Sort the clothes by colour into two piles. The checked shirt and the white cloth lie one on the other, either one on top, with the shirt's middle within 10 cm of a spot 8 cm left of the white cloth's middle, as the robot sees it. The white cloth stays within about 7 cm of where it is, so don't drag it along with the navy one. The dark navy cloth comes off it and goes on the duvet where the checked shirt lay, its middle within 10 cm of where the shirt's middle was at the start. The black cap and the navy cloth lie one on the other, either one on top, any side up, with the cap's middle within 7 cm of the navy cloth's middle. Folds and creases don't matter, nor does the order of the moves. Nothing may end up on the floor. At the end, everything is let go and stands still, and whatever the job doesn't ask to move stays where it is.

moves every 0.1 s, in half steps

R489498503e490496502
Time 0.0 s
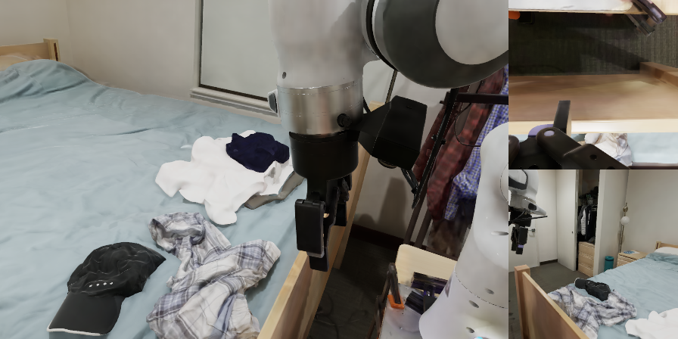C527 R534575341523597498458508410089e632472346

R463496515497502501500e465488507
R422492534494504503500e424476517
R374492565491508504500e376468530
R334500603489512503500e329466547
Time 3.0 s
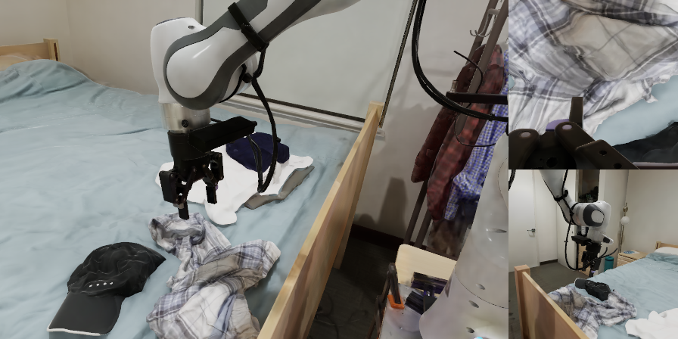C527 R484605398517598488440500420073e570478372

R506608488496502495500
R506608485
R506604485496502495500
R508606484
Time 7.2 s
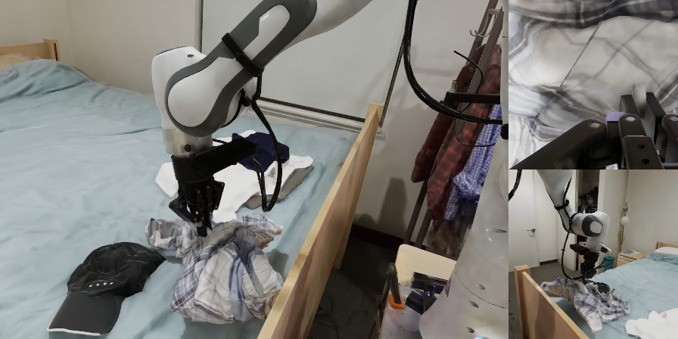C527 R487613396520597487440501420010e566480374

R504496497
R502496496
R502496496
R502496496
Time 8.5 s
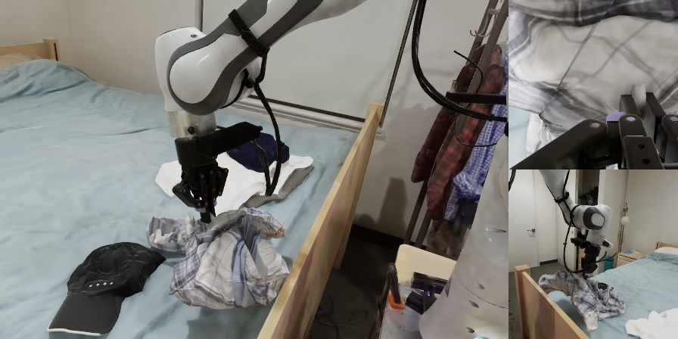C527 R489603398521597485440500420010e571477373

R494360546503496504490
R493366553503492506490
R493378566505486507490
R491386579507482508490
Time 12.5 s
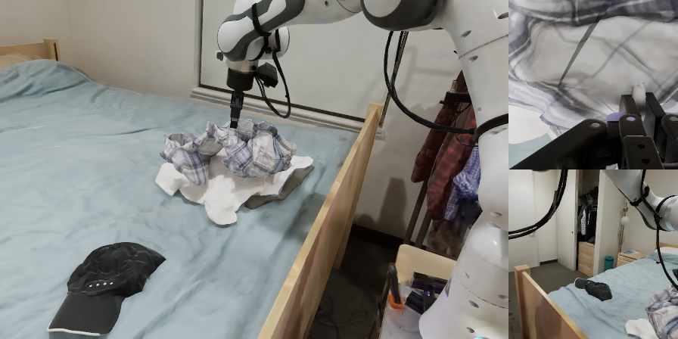C527 R494595504493599508500508400010e567496406

R487552534505498503490
R488546532505500503490
R488544532505500503490
R490544533506500501490
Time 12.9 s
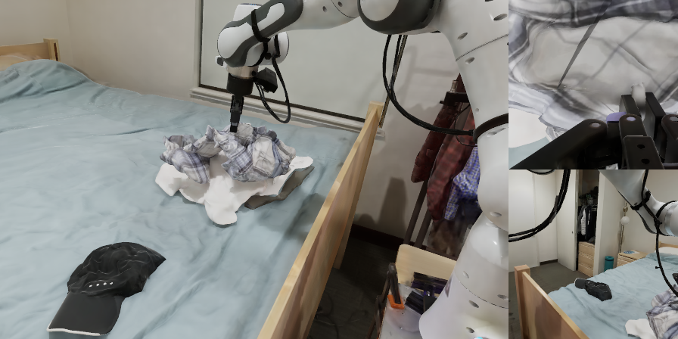C527 R494598505493599508500508400010e567498407

R492546532506500501490
R492550532506500501490
R494550533506500501490
R494546533506500501490
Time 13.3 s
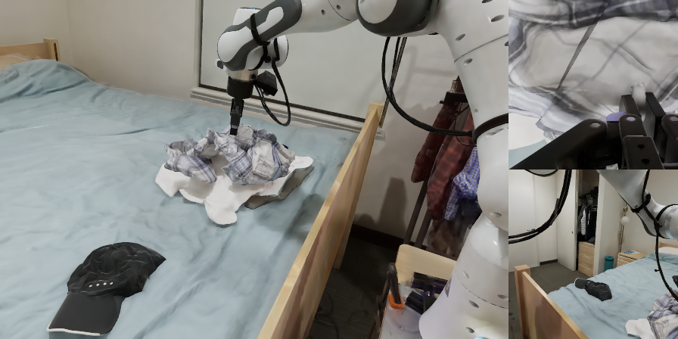C527 R494600505493599508500508400010e567498408

R492540532506500501540
R491536531506500501540
R489534530506498501540
R486534527506498501531
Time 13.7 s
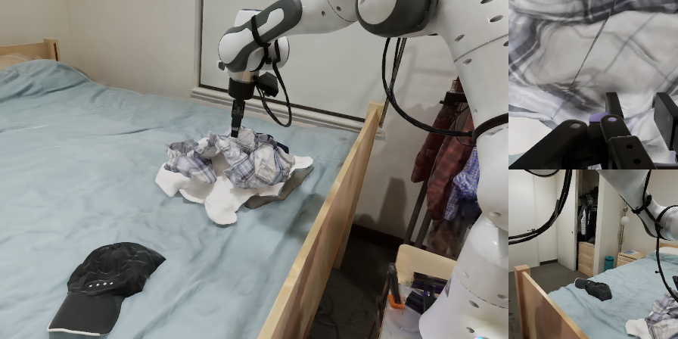C527 R495601506493599508499508400033e567499409

R484534526506498501522
R486530522506498501513
R491522518
R494510512
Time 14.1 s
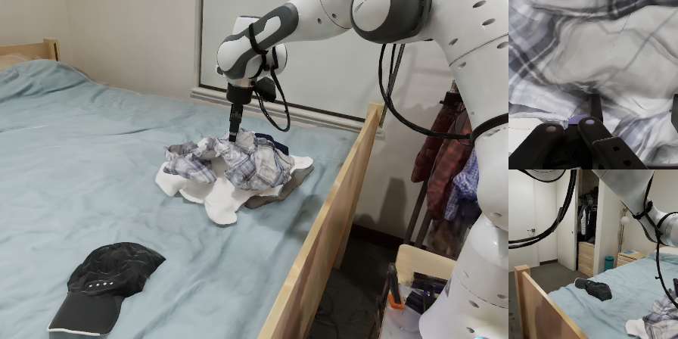C527 R494605508492599510500510400052e565501410

R496502507
R500500504
hold
R504502497
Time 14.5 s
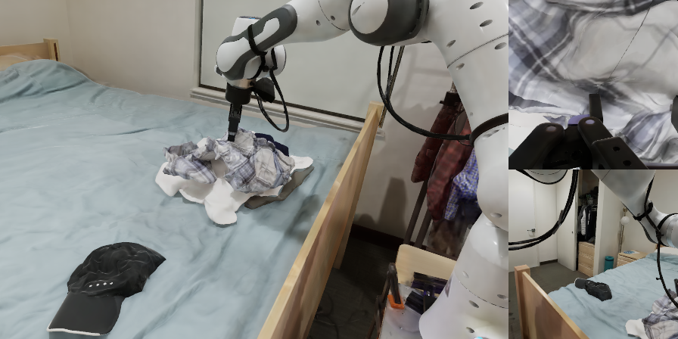C527 R493605510491599511500511401052e565502411

R504500497
R504498497
R504498497
R502498496
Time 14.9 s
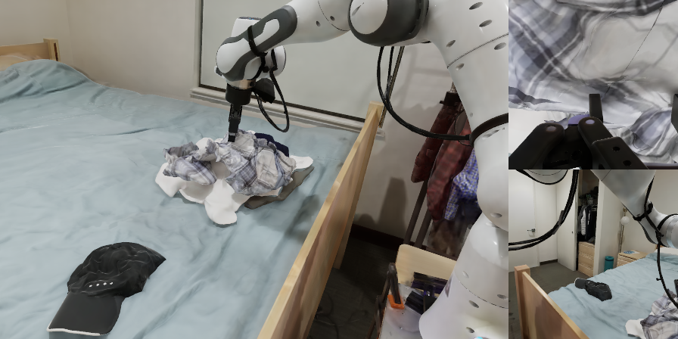C527 R493605510492599511500511401051e565502411

R502498496
R502496496
R502496496
R504496497
R504496497
R504498497
R504498497
R504498497
R504498497
R504498497
R504498497
R508452493498504499500
R513408489
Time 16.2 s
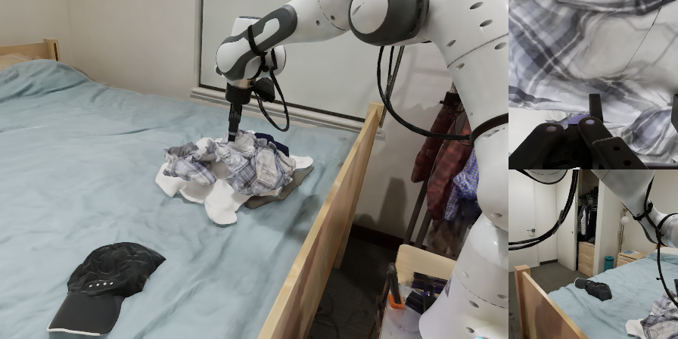C527 R493604510492599511500511401051e566501410

R518388491498520504500
R522386496501534507500
R532408503500544509500
R540434505499548511500
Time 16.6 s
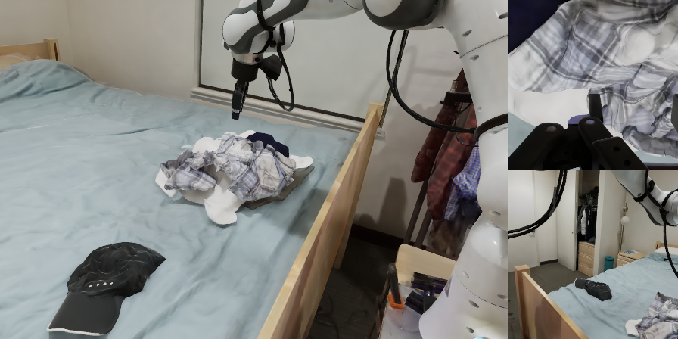C527 R497586512490598515484514402051e569495406

R547460513496552512500
R550474521495552513500
R548486529496552516500
R545492535497552519500
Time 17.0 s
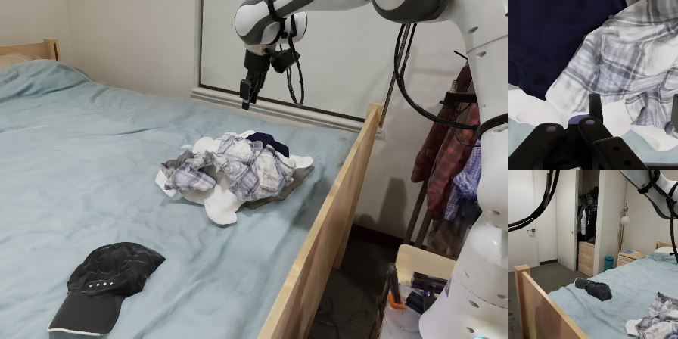C527 R505581518491598519458513410051e572492405

R545496539499552520500
R545498544499554520500
R541498542500550518500
R533498537500544518500
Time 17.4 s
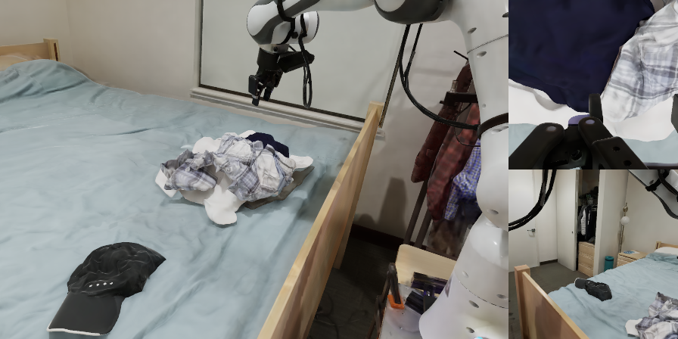C527 R513580525490597522437511423051e573492406

R523500530499536515500
R509504518498524512500
R503506515499520511500
R501506516501518512500
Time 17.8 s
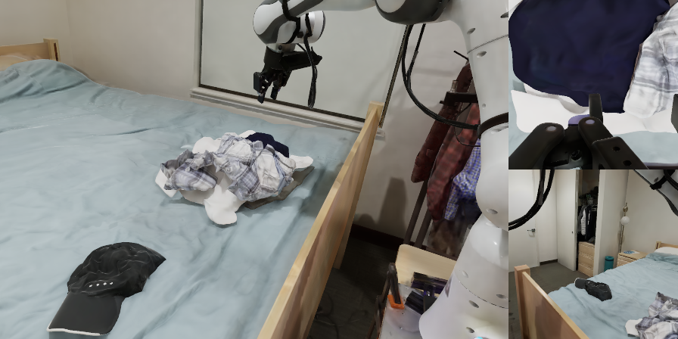C527 R518579529490597524425509434051e574492407

R501508516501518512500
R502510517499516511500
R502510514499516511500
R501510516499514511500
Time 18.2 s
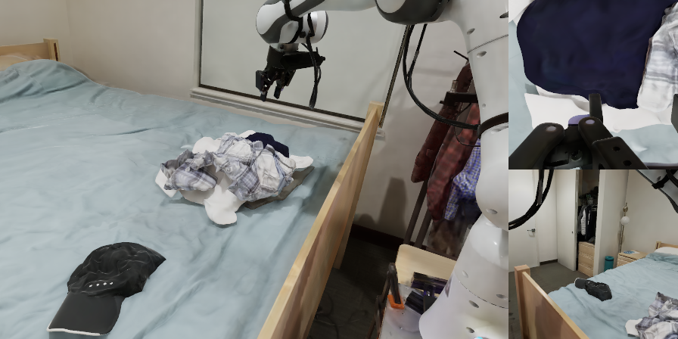C527 R520578531490596525420507440051e575492407

R500510518500514509500
R497512514500510509500
R492512512499508506500
R489514508499504506500
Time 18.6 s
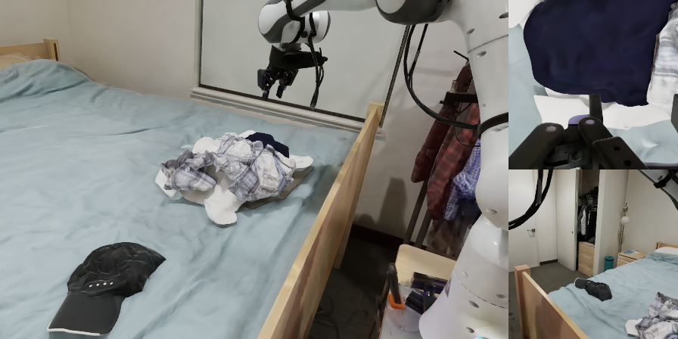C527 R522578532490596526417506444051e575492407

R487514507499502506500
R487514507499502506500
R487514507499502506500
R489512508
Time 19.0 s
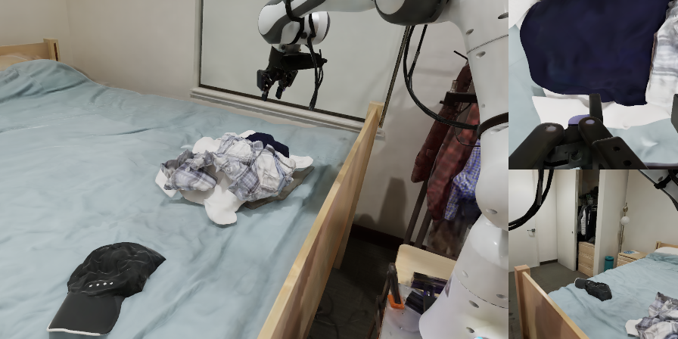C527 R521579532488596526416505445051e575492407

R492508507
R493502505
R495498504
R496496503
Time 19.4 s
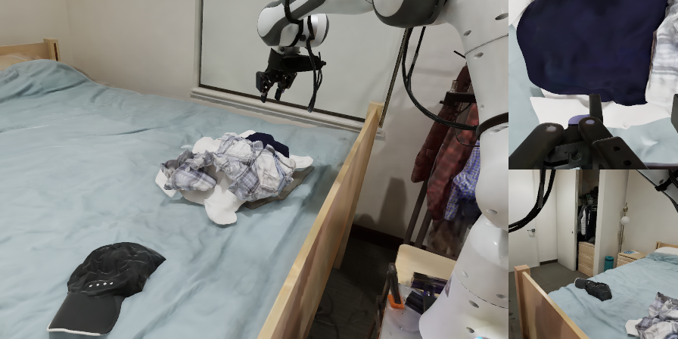C527 R521580533488596526416504446051e574493408

R497496501
hold
hold
hold
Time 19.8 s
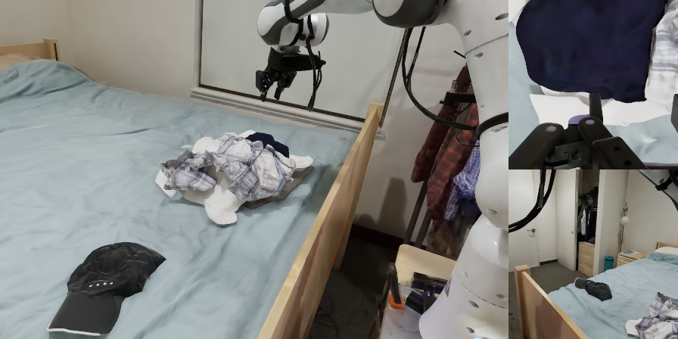C527 R520579533487596526416504446051e574493408

hold
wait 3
R498528508
R495556518
R493572526
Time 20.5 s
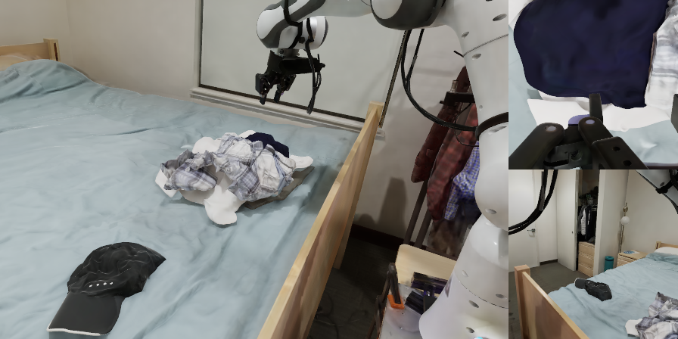C527 R520583533487596525416503445051e574495410

R491586534
R489592539
R487584538
R486582540
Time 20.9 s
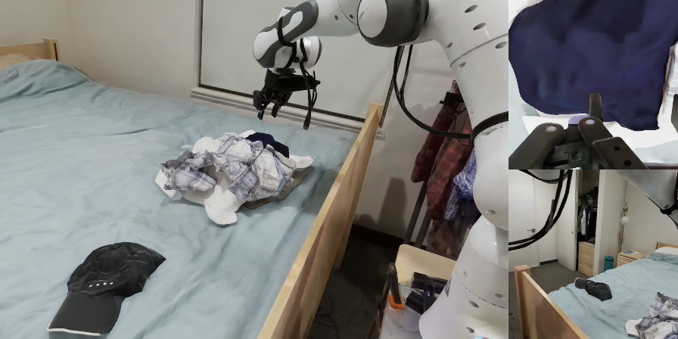C527 R520596536488596524416503445051e572502414

R485582542
R484574539
R483578541506498501500
R482582540506498501500
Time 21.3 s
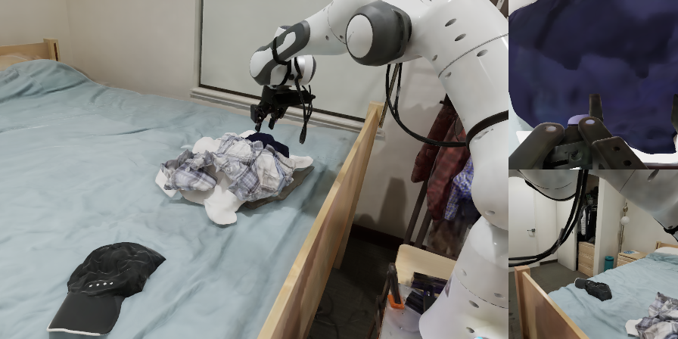C527 R519610541488596525416504445051e569511420

R483568536
R483562532
R483556532
R483550529
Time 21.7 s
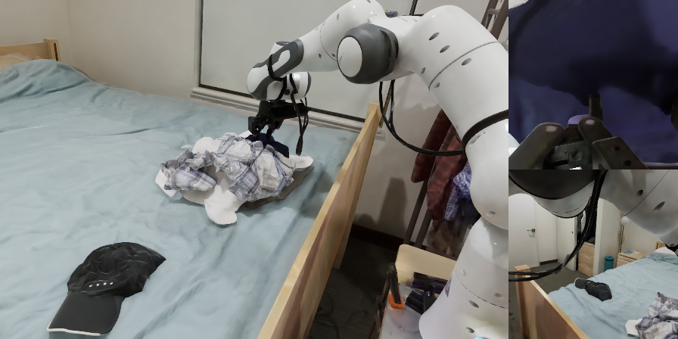C527 R517620544488596525417504445051e568520424

R483548527
R488534523504500502460
R491524518504500502460
R495518513504500502460
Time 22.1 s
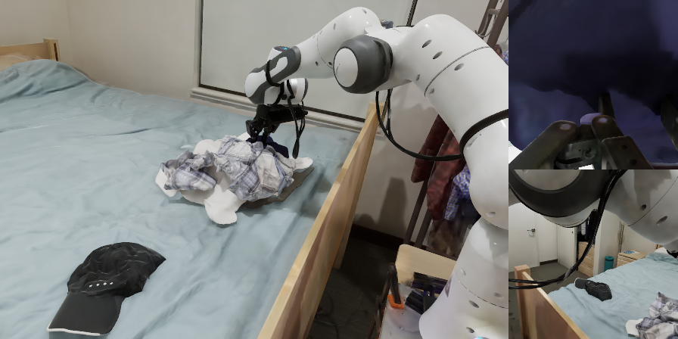C527 R515623546487596526417503445034e568524425

R502518510503500499462
R507520508503500499471
R504522505501500498481
R497522501501500498488
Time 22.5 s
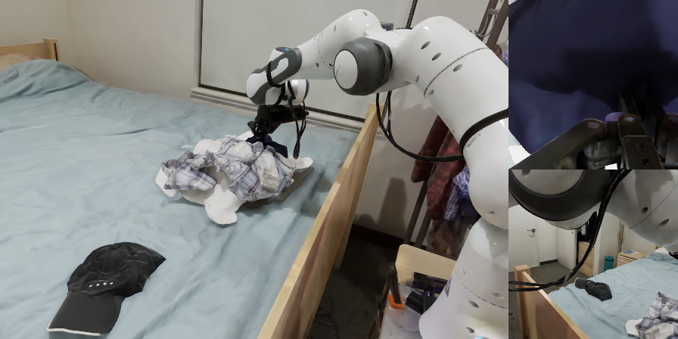C527 R516623548487596526416503445011e568525426

R495516497501498498489
R495510497501500498489
R495506497
R495506497
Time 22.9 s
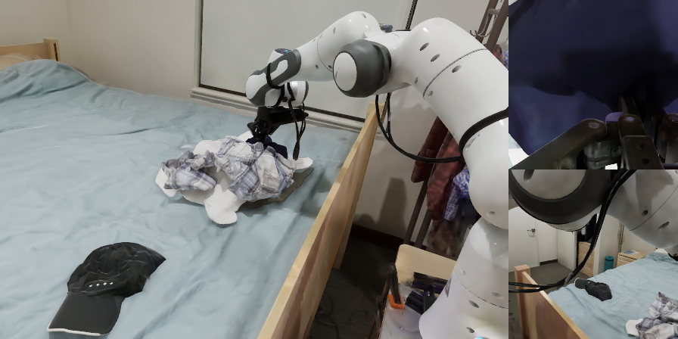C527 R516624548487596526416503445011e568526426

R495506497
R495506497
R504492500
R514478503
R529454506
R545434510
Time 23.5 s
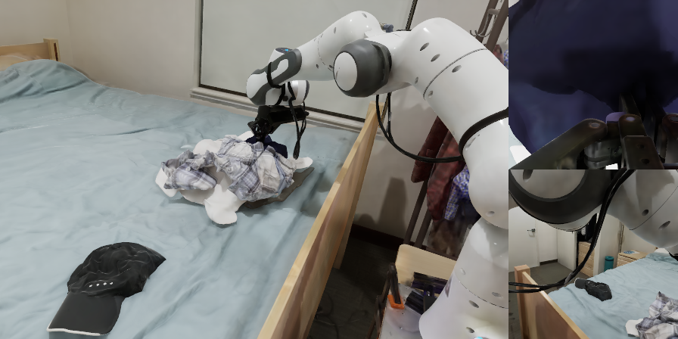C527 R517623549487595527416504445010e569526426

R564402511
R580376510
R589354506
R593342499
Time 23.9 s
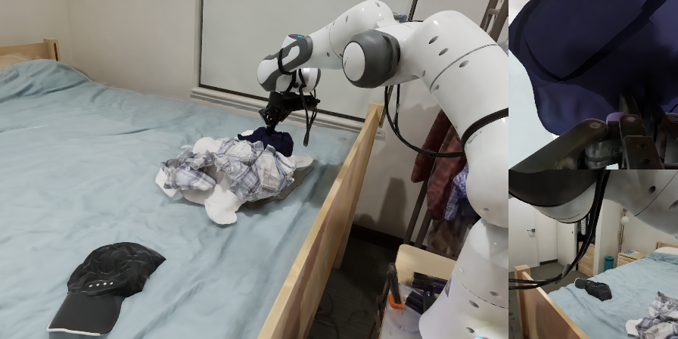C527 R527611555487595529416505445010e573521427

R568376486
R542416475
R519452467
R506472467
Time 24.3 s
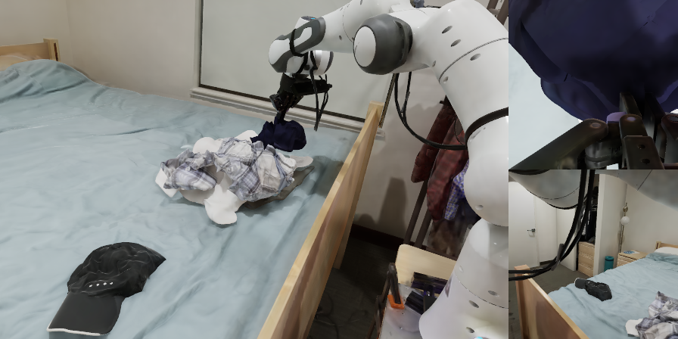C527 R533600556487595528416504445009e576515426

R504478471
R507480477
R513484484
R514490491
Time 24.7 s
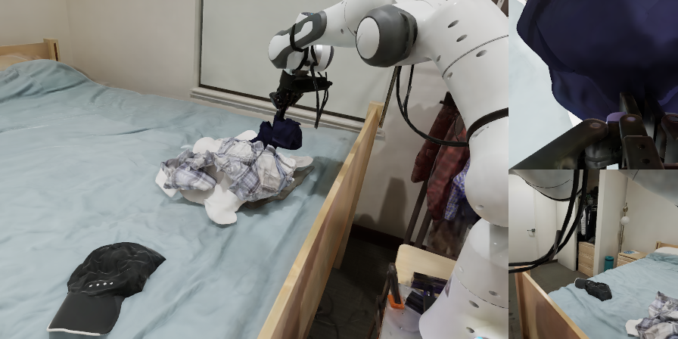C527 R533598552487596526417504445009e576511424

R510498498
R505502503
R500506504
R497504505
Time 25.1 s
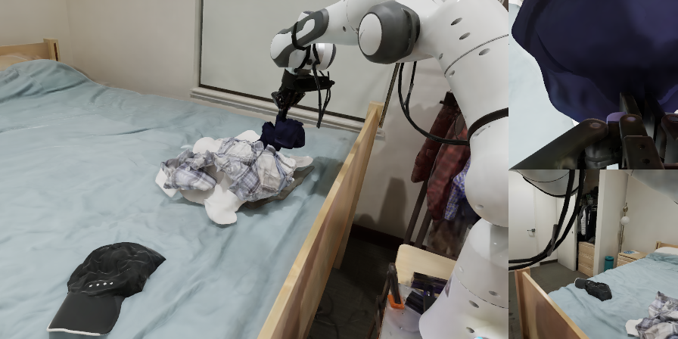C527 R534597551487596526416504445009e577510423

R496502507
R498502508
R498502508
R500502509
R500502509
R498502508
R498502508
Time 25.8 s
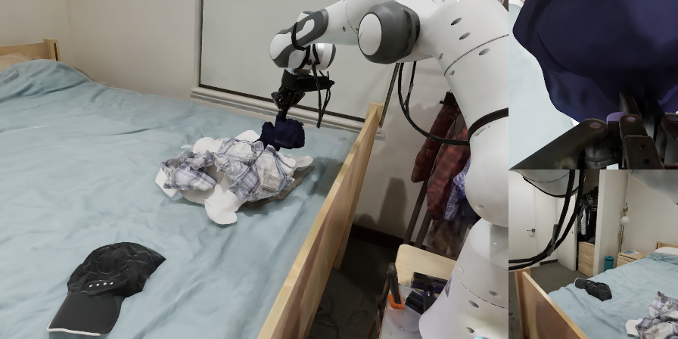C527 R534597551487596526416504445009e577510423

R500458491
R502414474
R503378450
R506354424
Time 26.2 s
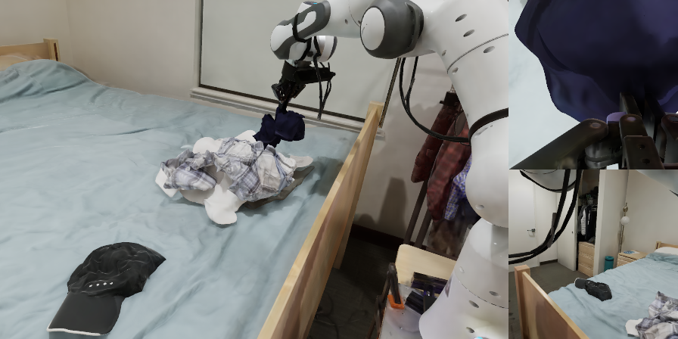C527 R533590552488595528417506445009e577507422

R504354392
R509400401493502501491
R506412388493502501491
R502428375490502502491
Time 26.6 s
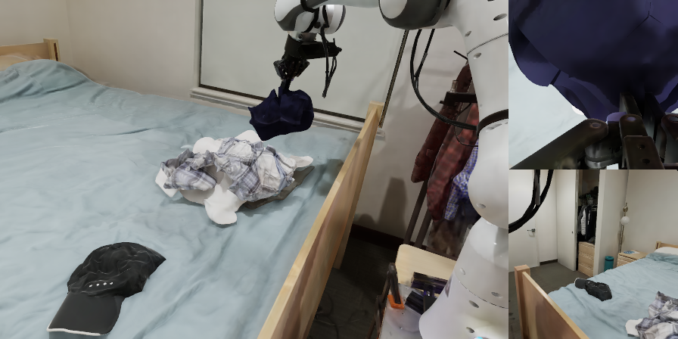C527 R532569542487595529418506443009e580493411

R493426357490500502491
R489436352489498503491
R488446354489498503491
R491460360489498503491
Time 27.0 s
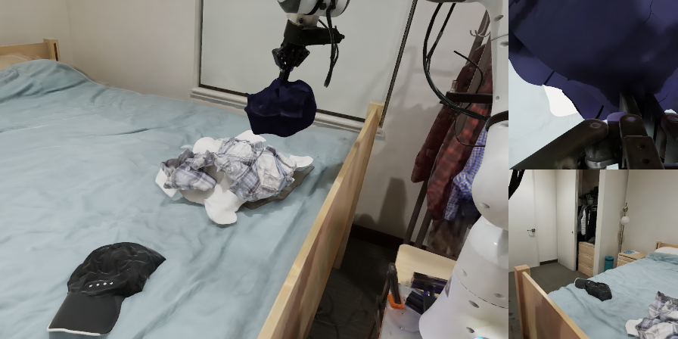C527 R529559527485596526419503441009e583483400

R498478391492500503491
R494488393493500501491
R489492391493500501491
R480492382494498503491
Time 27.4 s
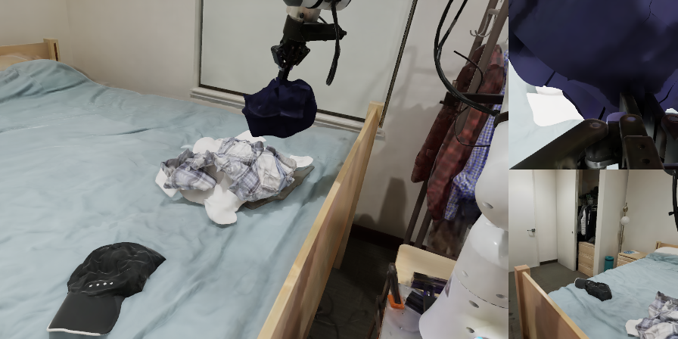C527 R527557515485596523420502440009e586478392

R484492400494500503491
R483492399495500504491
R482496396496500503491
R478498387496498503491
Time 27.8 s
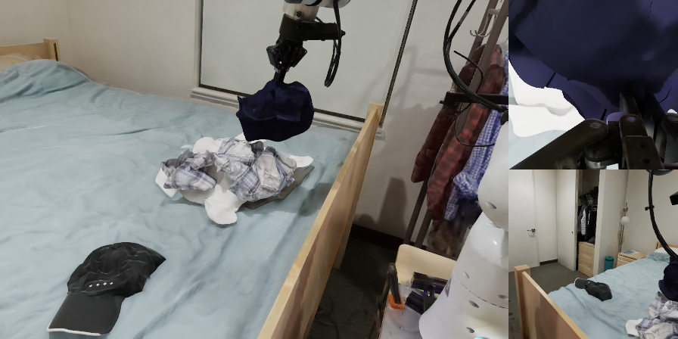C527 R523556503484597520421500438009e589474386

R482498405
R483498403498498504491
R482498400
R477498391497498505491
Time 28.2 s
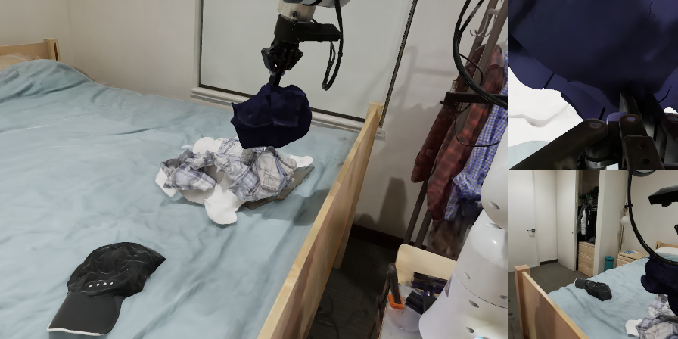C527 R519557491484597517423498437009e592472380

R482498409
R483496408
R482498405500500504491
R478500394500500504491
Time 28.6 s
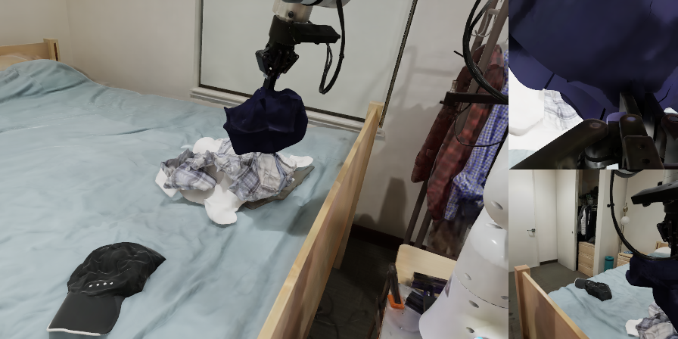C527 R515557480482597515424496435009e595470375

R483498412
R482500409500500504491
R483502408500498504491
R479506397498498504491
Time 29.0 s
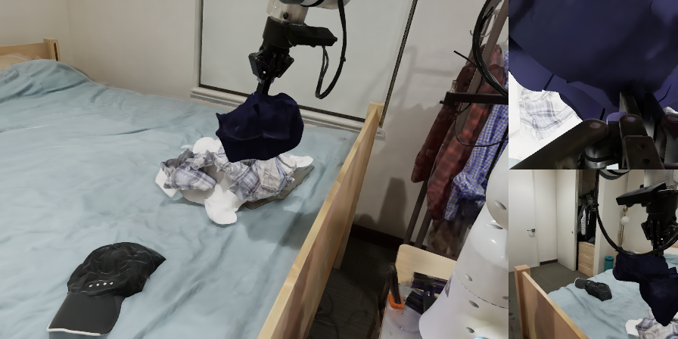C527 R511557469482597513425495434009e597469370

R483504415
R483508412500500504491
R481512411499500506491
R476518402
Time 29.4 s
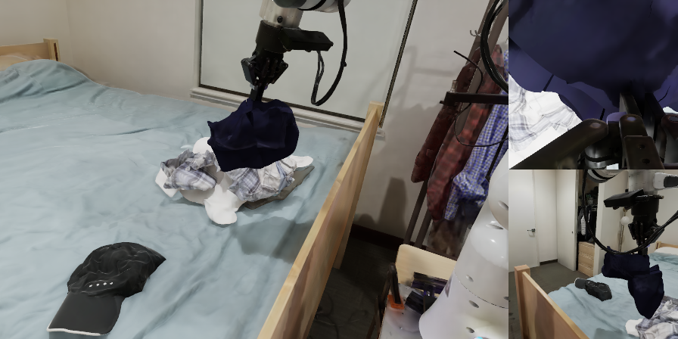C527 R507559458481598512427494432009e599468366

R482514417499500506491
R481520416
R481526416497500505491
R475534408496500507491
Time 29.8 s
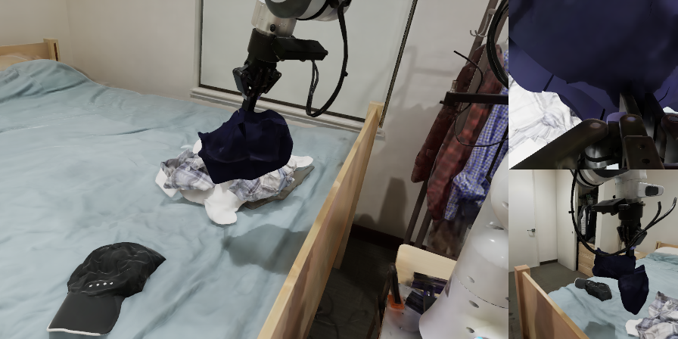C527 R503563448481598510428493431009e601468364

R481526425496500507491
R478534425496500507491
R478542425496500507491
R473552421494500508491
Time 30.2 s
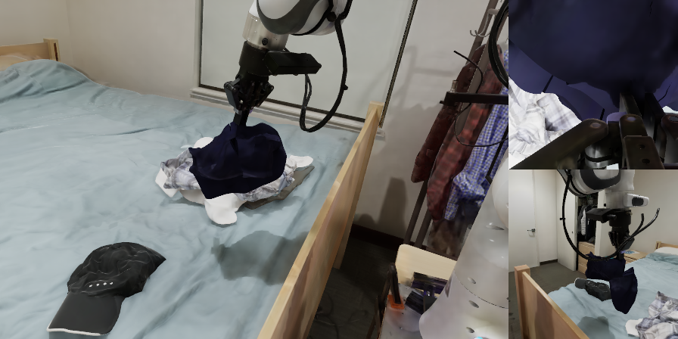C527 R499569439480598509430492429009e600468363

R478544434495502506491
R476554442495502506491
R472564449496504507491
R469578448495504506491
